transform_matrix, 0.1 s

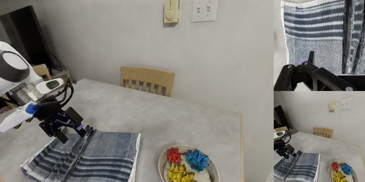R 423 -78 93, 15 -41 -90, -33 83 -44, 89. Camera 273 -465 429, 72 52 -45, 55 -83 -9
matrix: -0.930 -0.335 0.151 0.423 -0.367 0.833 -0.414 -0.078 0.013 -0.441 -0.898 0.093; gripper: 0.089

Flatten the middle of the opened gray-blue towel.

matrix: -0.920 -0.369 0.135 0.439 -0.392 0.861 -0.322 -0.099 0.003 -0.349 -0.937 0.068
